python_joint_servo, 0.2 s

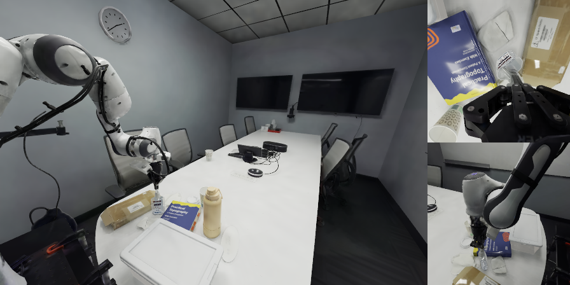R joints 0 30 11 -123 -14 153 19, 553 122 179, 0 0 -100, -2 100 0, 0. Camera 112 -557 668, 80 53 -28, 56 -83 2
arm.servo_j([0.000, 0.528, 0.193, -2.142, -0.237, 2.662, 0.339])
arm.gripper.move(0.000)

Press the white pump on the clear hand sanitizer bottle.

arm.servo_j([-0.001, 0.569, 0.185, -2.142, -0.239, 2.681, 0.342])
